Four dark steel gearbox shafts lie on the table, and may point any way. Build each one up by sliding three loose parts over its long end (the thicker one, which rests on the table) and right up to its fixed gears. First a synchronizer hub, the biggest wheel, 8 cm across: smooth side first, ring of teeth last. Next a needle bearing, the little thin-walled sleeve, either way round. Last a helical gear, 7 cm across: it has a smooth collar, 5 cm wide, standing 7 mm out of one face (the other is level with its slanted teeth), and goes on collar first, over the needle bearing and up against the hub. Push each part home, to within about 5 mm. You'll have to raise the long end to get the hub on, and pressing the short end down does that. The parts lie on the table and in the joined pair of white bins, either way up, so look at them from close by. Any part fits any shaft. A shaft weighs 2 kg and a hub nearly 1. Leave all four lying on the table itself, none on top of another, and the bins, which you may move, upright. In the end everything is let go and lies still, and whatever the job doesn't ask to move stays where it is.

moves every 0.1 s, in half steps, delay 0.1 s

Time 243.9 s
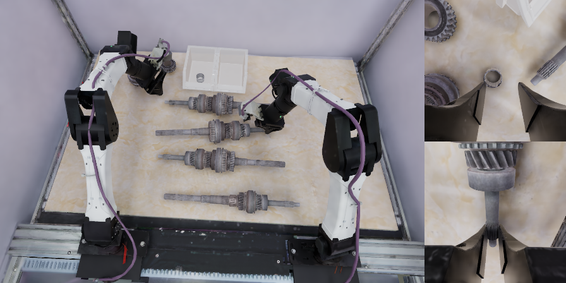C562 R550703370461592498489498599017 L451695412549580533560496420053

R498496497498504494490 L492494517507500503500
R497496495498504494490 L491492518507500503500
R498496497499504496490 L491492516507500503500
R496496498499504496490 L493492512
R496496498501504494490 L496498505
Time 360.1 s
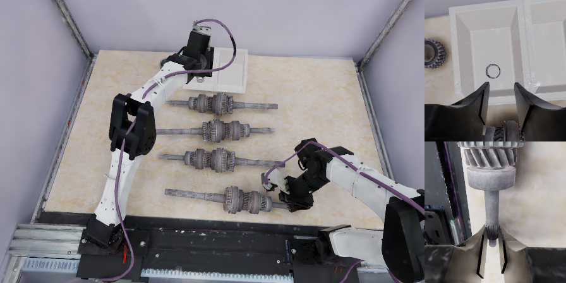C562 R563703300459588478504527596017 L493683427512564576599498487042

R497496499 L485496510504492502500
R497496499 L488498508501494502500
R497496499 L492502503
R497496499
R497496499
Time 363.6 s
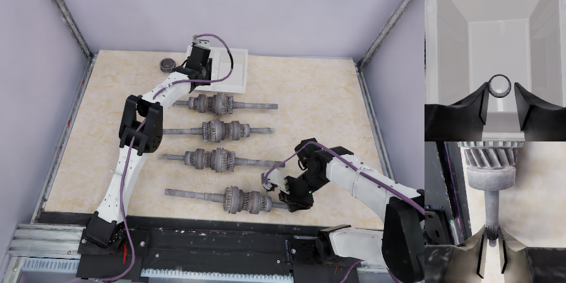C562 R563703300459588478504527596017 L490702432506564576600500492042

R497496499 L503498508
R497496499 L501500504
R497496499
R497496499
R497496499
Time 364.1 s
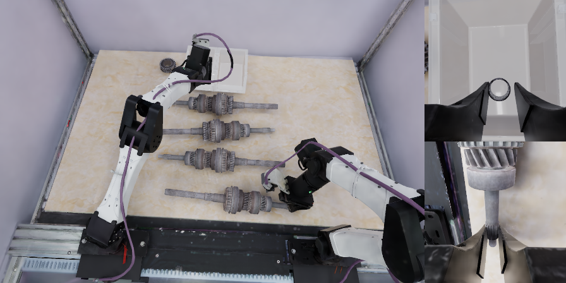C562 R563703300459588478504527596017 L491702434506562578600500492042

R497496499 L501504497
R497496499 L501504497
R497496499 L499504496
R497496499 L499504496
R497496499 L499504496
R497496499 L499504496
R497496499 L498504497497500499479
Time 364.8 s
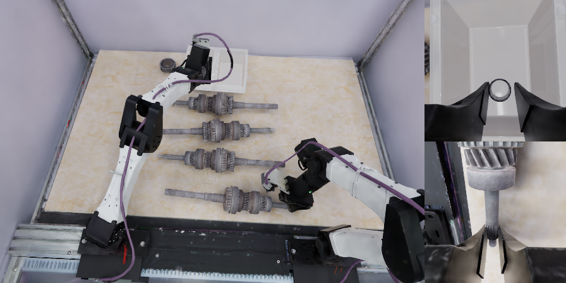C562 R563703300459588478504527596017 L490702434506562578600500492042

R497496499 L498504497497500499479
R497496499 L498504497497500499484
R497496499 L498504497498500501490
R497496499 L498504497498500501490
R497496499 L498504497498500501490
R497496499 L499482498502500499490
R497496499 L500462500508500497490
R497496499 L500442500511500495490
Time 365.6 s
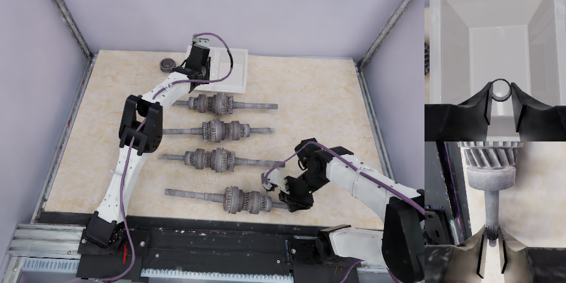C562 R563703300459588478504527596017 L491702434507562578600500491031

R497496499 L500422500515500494490
R497496499 L501402502517500493490
R497496499 L503382508523500492490
R497496499 L506362513528500488490
R497496499 L508348516533500488490
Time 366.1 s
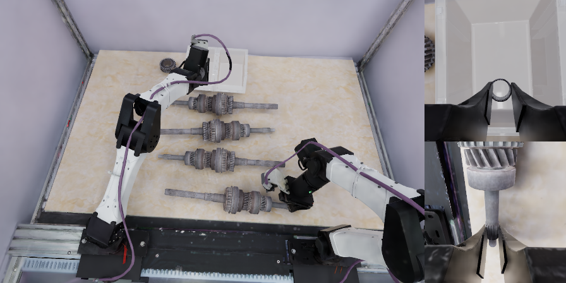C562 R563703300459588478504527596017 L489700432507562578600500491031

R497496499 L510340518534500486490
R497496499 L510340518534500486490
R497496499 L512342518534502486490
R497496499 L515344519536504485490
R497496499 L504370502531508489490
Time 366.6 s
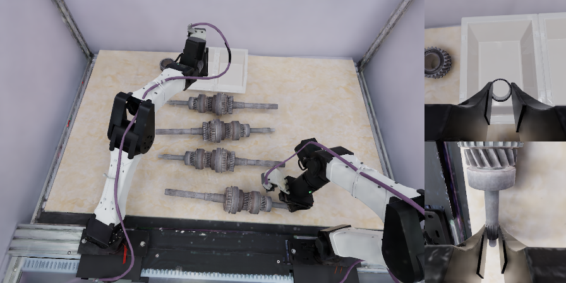C562 R563703300459588478504527596017 L490686433509553584600497491031

R497496499 L493392486526512492490
R497496499 L474416462521516495490
R497496499 L461422454518516495490
R497496499 L469420468520514494490
R497496499 L470418470520514494490
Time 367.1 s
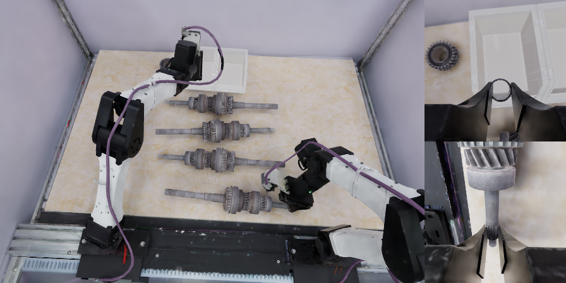C562 R563703300459588478504527596017 L484684425514553583599497485031

R497496499 L471422469521514495490
R497496499 L464440450515516497490
R497496499 L471438461517514496490
R497496499 L469436465517514496490
R497496499 L468438464518516498490
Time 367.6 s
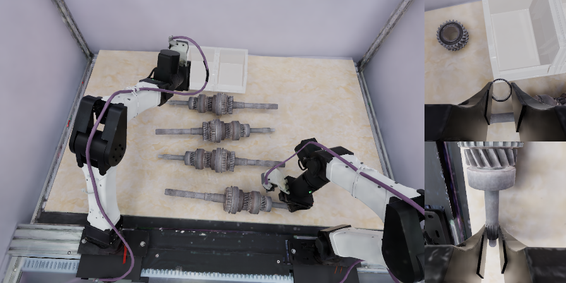C562 R563703300459588478504527596017 L475684414519555581598497480031

R497496499 L462450451513516498490
R497496499 L470448463515514497490
R497496499 L469446465515514497490
R497496499 L470450463516516499490
R497496499 L462460448512518499490
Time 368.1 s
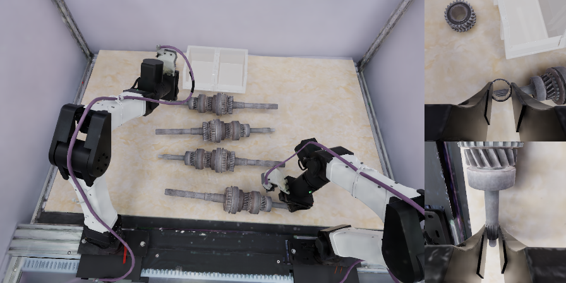C562 R563703300459588478504527596017 L466686404523557579597497474031

R497496499 L470458463513516498490
R497496499 L471456464513516498490
R497496499 L471462461514518500490
R497496499 L464472447510520500490
R497496499 L470468460512518499490
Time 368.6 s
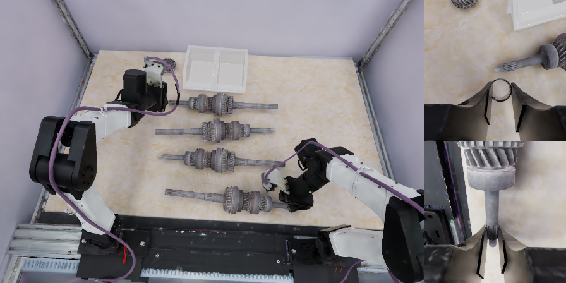C562 R563703300459588478504527596017 L457688392527560575595497468031

R497496499 L470466463513518501490
R497496499 L471470457510520500490
R497496499 L464480443508522502490
R497496499 L471476457508518502490
R497496499 L470482453508520502490
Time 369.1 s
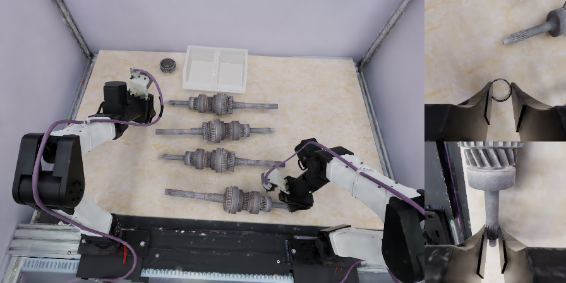C562 R563703300459588478504527596017 L447689382531561573593498463031

R497496499 L471488450507522503490
R497496499 L462498436504522502490
R497496499 L472492451504518502490
R497496499 L464486464512514504490
R497496499 L458482473518512505490
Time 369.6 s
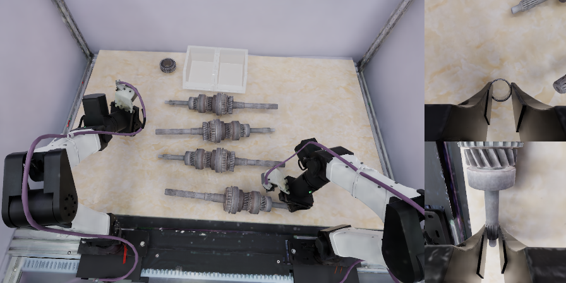C562 R563703300459588478504527596017 L436690371533562571591500458031

R497496499 L446484474521510505490
R497496499 L458498480517508503490
R497496499 L483508490513510501490
R497496499 L505520489506512498490
R497496499 L512512497506512498490
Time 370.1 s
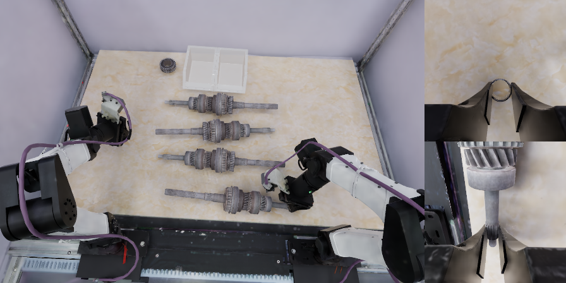C562 R563703300459588478504527596017 L427695364532561573591502458031

R497496499 L509514499503508498490
R497496499 L507514500503508498490
R497496499 L504514499502506496490
R497496499 L503514498502506496490
R497496499 L504512499502506496490
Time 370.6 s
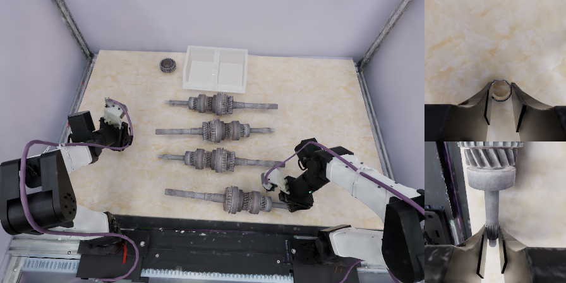C562 R563703300459588478504527596017 L427699363533563571590501457031

R497496499 L506508501503506498490
R497496499 L508508502503506498490
R497496499 L507508500502506496490
R497496499 L507504503503506498490
R497496499 L507502503503504498490
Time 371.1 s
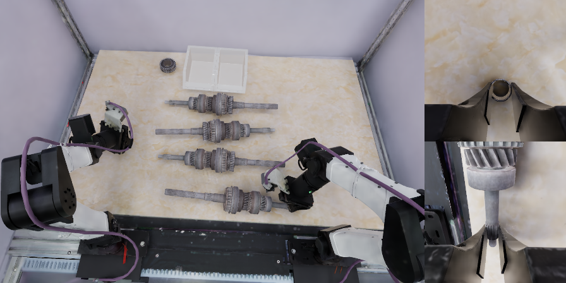C562 R563703300459588478504527596017 L427702362533563570590500457031

R497496499 L507502500
R497496499 L507502500
R497496499 L507502500
R497496499 L507502500
R497496499 L507502500
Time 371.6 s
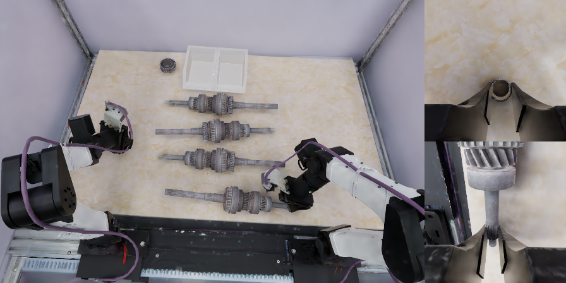C562 R563703300459588478504527596017 L427702362534562571590501457031

R497496499 L506502498
R497496499 L506502498
R497496499 L505502497
R497496499 L503502498
R497496499 L502502496
